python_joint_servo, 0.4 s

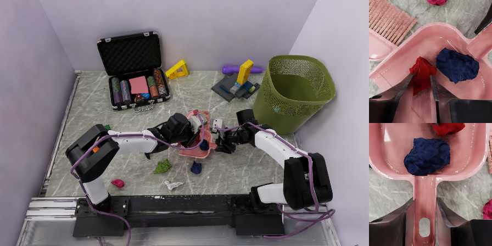R joints 13 76 38 -29 -41 -55, 233 -160 76, 16 71 -69, 97 -23 -1, 26. L joints -51 101 53 12 5 4, 276 -63 85, 44 -70 -56, -84 -54 0, 21. Camera -180 9 947, 52 -3 -85, -2 -100 3
right.servo_j([0.219, 1.325, 0.671, -0.501, -0.712, -0.962])
right.gripper.move(0.026)
left.servo_j([-0.893, 1.756, 0.932, 0.218, 0.090, 0.061])
left.gripper.move(0.021)

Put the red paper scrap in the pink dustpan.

right.gripper.move(0.000)
left.servo_j([-0.900, 1.753, 0.956, 0.243, 0.100, 0.063])
left.gripper.move(0.000)
